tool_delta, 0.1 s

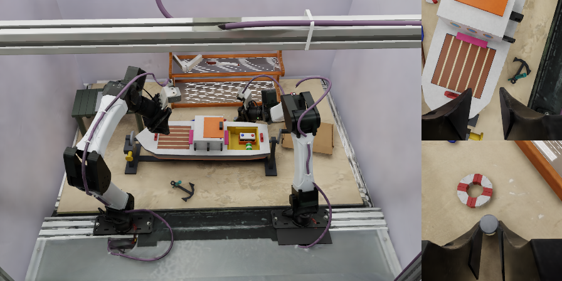R 110 1142 1110, -80 43 41, 46 1 89, 21. L -151 913 861, 68 70 22, 31 -1 -95, 36. Camera 1172, 0 75 66, 100 0 0

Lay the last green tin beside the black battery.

R546493475495491509479 L500500500500500500501
